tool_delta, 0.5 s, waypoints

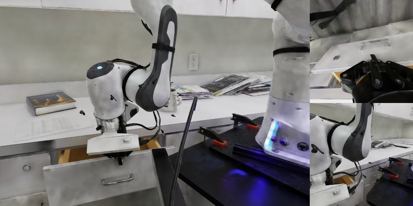R -117 387 593, 5 95 30, -99 7 -8, 0. Camera 334, 0 29 96, 100 0 0

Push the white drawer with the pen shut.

R428529530503478476501
